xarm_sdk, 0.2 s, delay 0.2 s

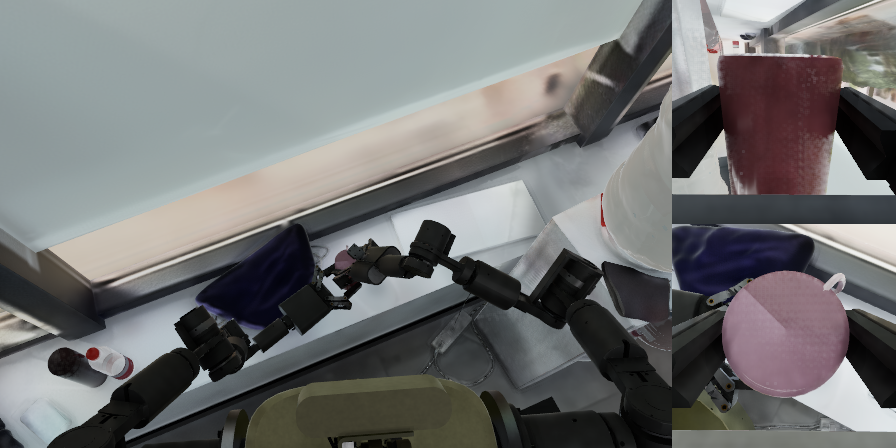R 469 0 288, 39 38 -84, 70 -71 1, 66. L 470 -7 201, 59 -80 -8, 81 59 0, 66. Camera -15 33 1518, 43 -1 -90, -7 -100 -2
right.set_servo_cartesian([468.9, -0.4, 288.5, 179.6, -33.2, 44.9])
right.set_gripper_position(719)
left.set_servo_cartesian([469.6, -6.9, 200.8, 176.9, 85.7, 123.2])
left.set_gripper_position(725)

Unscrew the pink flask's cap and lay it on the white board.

right.set_servo_cartesian([468.2, 0.0, 288.9, 179.9, -33.0, 61.3])
right.set_gripper_position(591)
left.set_servo_cartesian([469.6, -8.6, 202.7, 182.6, 85.9, 128.8])
left.set_gripper_position(587)
